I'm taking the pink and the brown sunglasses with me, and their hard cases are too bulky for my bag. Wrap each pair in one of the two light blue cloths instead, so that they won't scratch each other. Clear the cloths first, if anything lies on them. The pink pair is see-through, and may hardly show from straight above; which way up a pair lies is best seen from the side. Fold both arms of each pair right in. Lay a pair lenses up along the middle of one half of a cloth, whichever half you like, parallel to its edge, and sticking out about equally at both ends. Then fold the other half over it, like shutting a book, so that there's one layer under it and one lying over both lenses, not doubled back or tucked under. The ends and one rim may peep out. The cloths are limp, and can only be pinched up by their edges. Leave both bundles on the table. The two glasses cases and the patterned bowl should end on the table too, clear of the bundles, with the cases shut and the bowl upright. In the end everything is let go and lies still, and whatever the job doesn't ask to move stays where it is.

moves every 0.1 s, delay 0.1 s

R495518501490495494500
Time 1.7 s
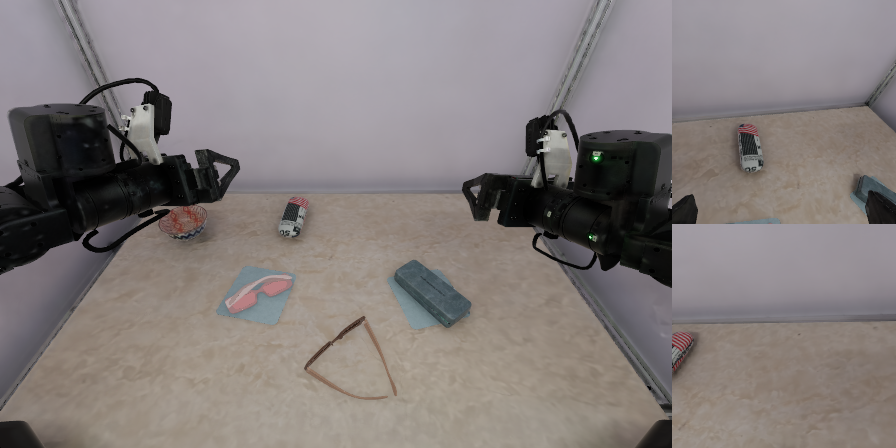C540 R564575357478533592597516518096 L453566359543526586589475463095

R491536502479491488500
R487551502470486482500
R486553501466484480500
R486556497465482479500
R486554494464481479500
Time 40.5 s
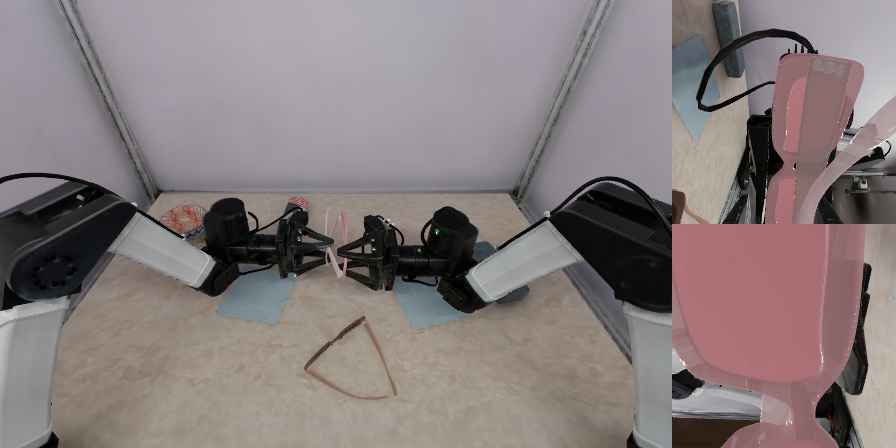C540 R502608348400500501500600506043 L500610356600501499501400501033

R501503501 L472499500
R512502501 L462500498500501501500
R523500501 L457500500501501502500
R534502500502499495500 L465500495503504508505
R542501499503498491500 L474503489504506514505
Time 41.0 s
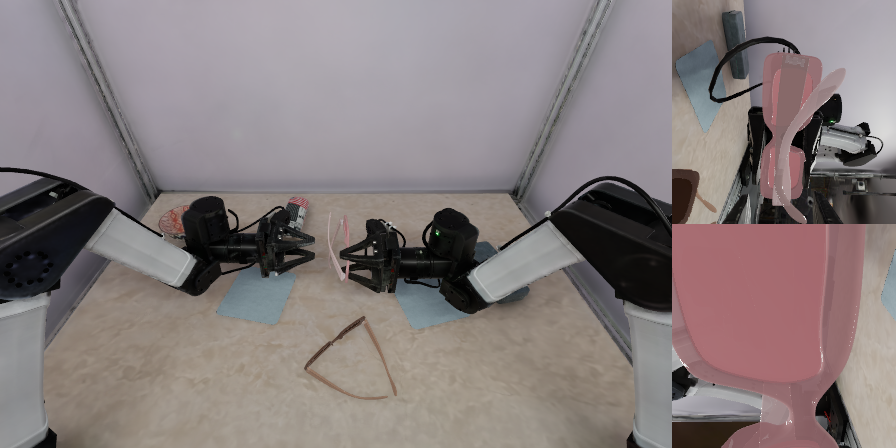C540 R505611348400503502503600503043 L489609357600503502503400502034

R544500497505496481500 L485508482504508524511
R545505494505494472500 L491514479504509531508
R546518491503492462500 L495520480503509538513
R548528491501492456500 L496527477502509544508
R555538489499492449500 L495531472502509549513
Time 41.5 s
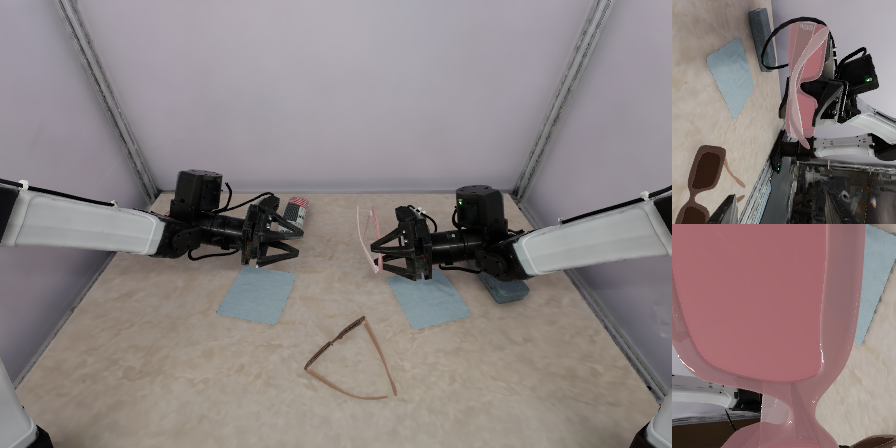C540 R519609352403524504524596510043 L484606356597526499526404491050

R564542487498493443500 L495530465502511552508
R572539486499493439500 L492528463502511553513
R576535484500492436500 L487528465502510552508
R578535483499491436500 L483532469501507551512
R577537481497492438500 L482536474500506550507
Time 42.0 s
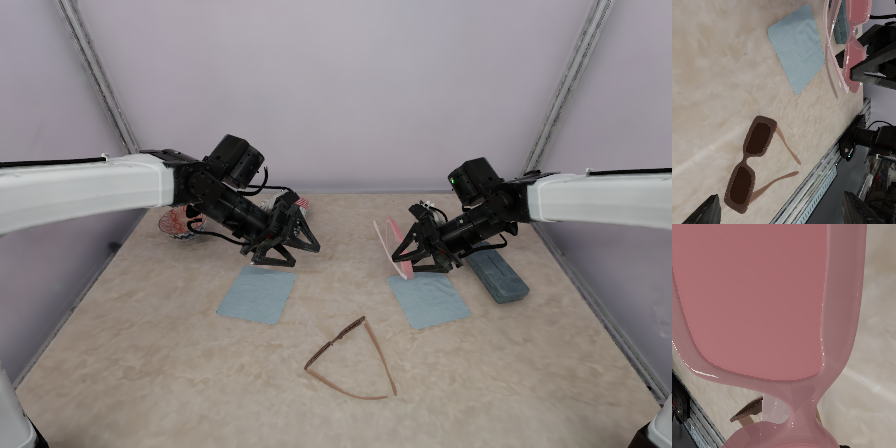C540 R535617354429571504570570515043 L487607347571570496568430477069

R572539482495493443500 L482536477500505550513
R568540485495495445500 L483532478501505550508
R556538488496495454500 L482527480502504546511
R546535492498496462500 L481523482502503543506
R533535495499498474500 L480521486500501535506
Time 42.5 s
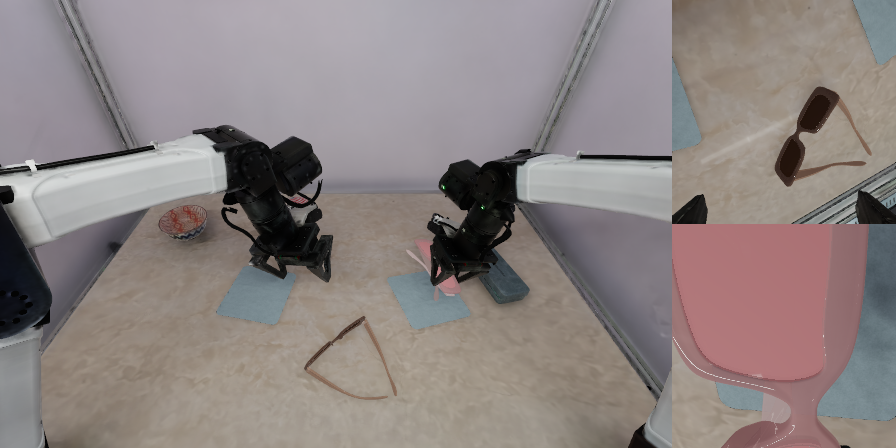C540 R556628351483598500596517520043 L487612340528596498590474466085

R523538496499499483500 L480518490499499528500
R515540494498499489500 L482516493498498520500
R509539495497499493500 L486513495498497514500
R505532497498499495500 L491511496497498510500
R503526498499500497500 L495511497497498507500
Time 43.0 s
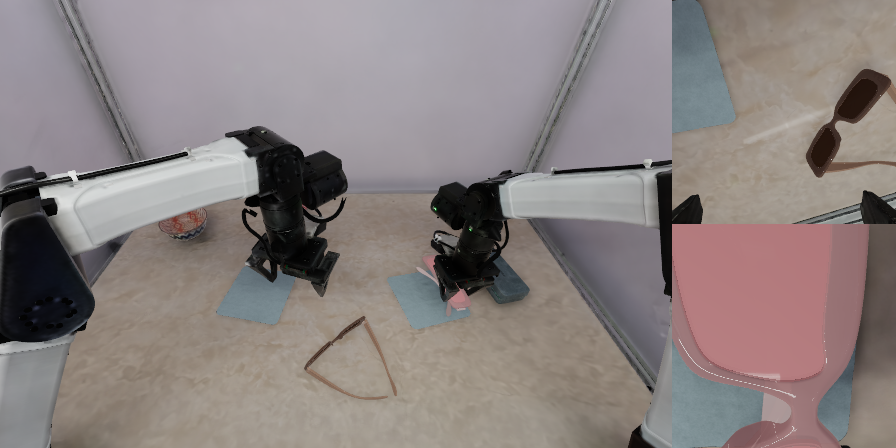C540 R562639350498600500598502522043 L484614338505600501593495463089

R503520496498500497500 L498511497497498506500
R503517495498500497500 L498513497497498505500
R504515494497500497500 L499511497497499505500
R505514493497500497500 L499507498498499503500
R505513492496500496500 L499502499
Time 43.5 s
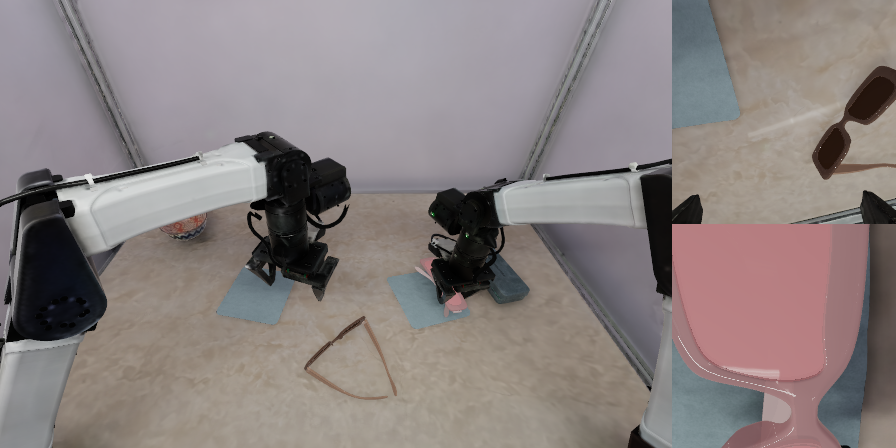C540 R562642352498600502598502522043 L483616337500600499594499465089

R505512491496500496500
R505512491496500496500 L500498500
R505511491496500496500 L500498500
R505510491496500497500 L500498500
R504507493497500497500 L500498500
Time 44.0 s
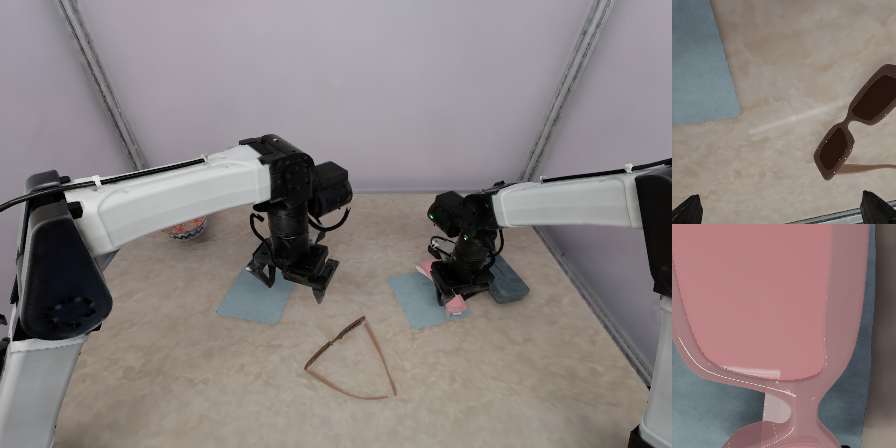C540 R562644351499600501598501522043 L483617337499600498594500465089

R503503496
R501500498
hold
hold
hold
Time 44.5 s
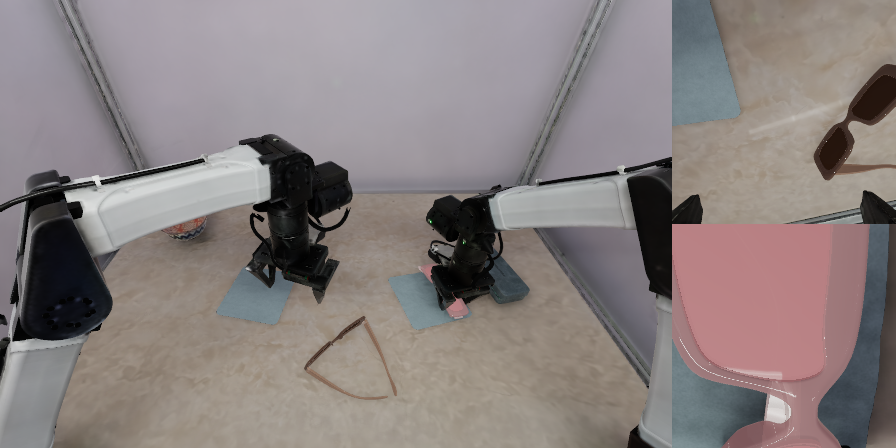C540 R563645350501600500597499523043 L483617337499600498594500465089

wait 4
R500501499
R500503499
R500503500
R500503500
R500502500
R500502501
R500502500
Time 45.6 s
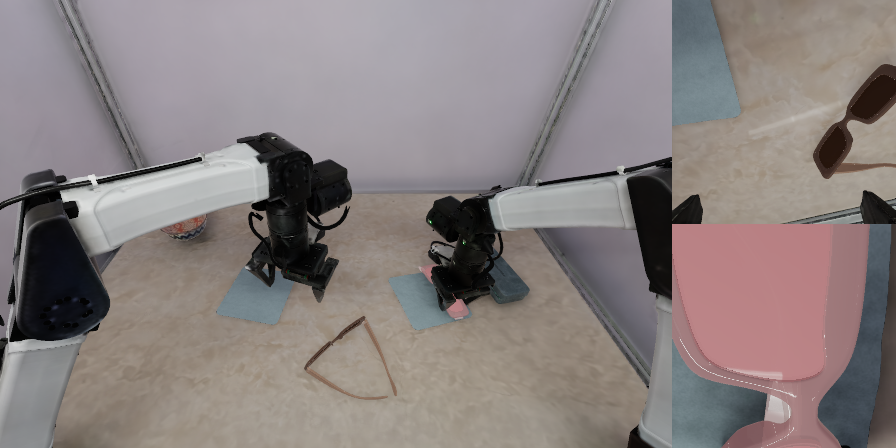C540 R563645350501600500597499523043 L483616337500600498594500465089

hold
hold
hold
hold
hold
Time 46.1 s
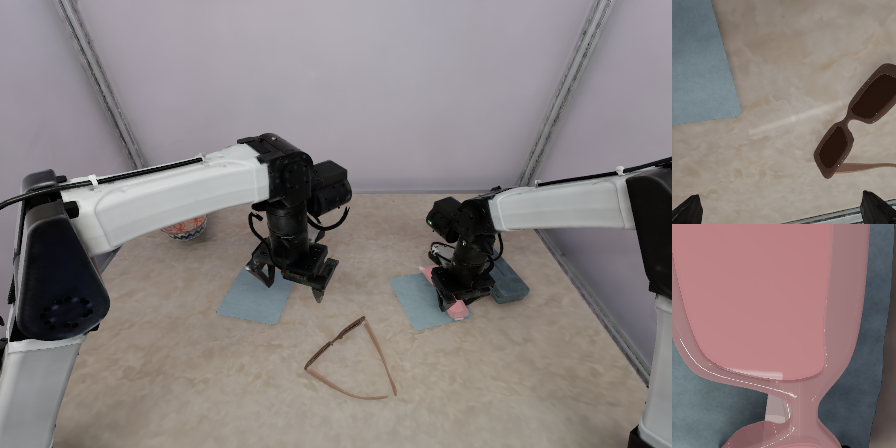C540 R563646350501600499597499523043 L483616337499600498594500465089

hold
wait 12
R500500500500500500524
R500500500500500500524
R500500501500500501517
R499498502
